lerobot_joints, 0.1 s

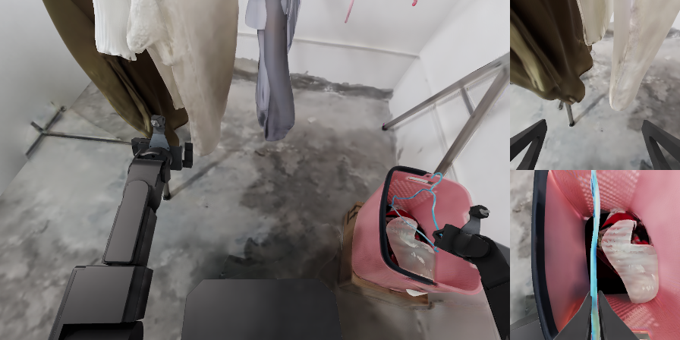R joints 12 26 -19 -66 -37 8 39, 386 -508 640, 48 -7 -87, -40 -90 -15, 6. L joints 5 -8 -1 86 -1 -1 -33, 604 264 790, 84 7 -53, -1 -99 -16, 99. Torso joints 60. Base. Camera 220 24 1306, 50 0 -86, 0 -100 0
{"right_j1.pos": 11.7, "right_j2.pos": 26.4, "right_j3.pos": -19.2, "right_j4.pos": -66.1, "right_j5.pos": -37.4, "right_j6.pos": 8.1, "right_j7.pos": 39.1, "right_grip.pos": 6, "left_j1.pos": 5.0, "left_j2.pos": -8.3, "left_j3.pos": -0.7, "left_j4.pos": 86.1, "left_j5.pos": -0.6, "left_j6.pos": -0.7, "left_j7.pos": -33.4, "left_grip.pos": 99, "t1.pos": 60.0, "forward.pos": 0.0, "left.pos": 0.0, "turn_left.pos": 0.0}

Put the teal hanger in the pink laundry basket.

{"right_j1.pos": 6.9, "right_j2.pos": 26.3, "right_j3.pos": -16.2, "right_j4.pos": -53.3, "right_j5.pos": -35.2, "right_j6.pos": 11.8, "right_j7.pos": 31.9, "right_grip.pos": 0, "left_j1.pos": 5.0, "left_j2.pos": -8.3, "left_j3.pos": -0.7, "left_j4.pos": 86.1, "left_j5.pos": -0.6, "left_j6.pos": -0.7, "left_j7.pos": -33.4, "left_grip.pos": 99, "t1.pos": 60.0, "forward.pos": 0.0, "left.pos": 0.0, "turn_left.pos": 0.0}
